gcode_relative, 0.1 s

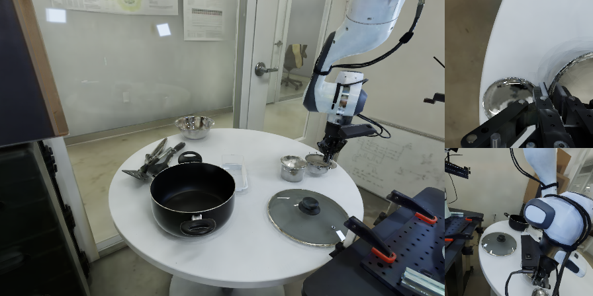R 493 -269 50, 1 -1 -100, 25 97 0, 10. Camera 42 555 515, 73 -51 -45, -56 -83 3

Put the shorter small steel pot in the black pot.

G91 G1 X0.2 Y2.0 Z11.3 A0.0 B0.0 C0.1 S0.4
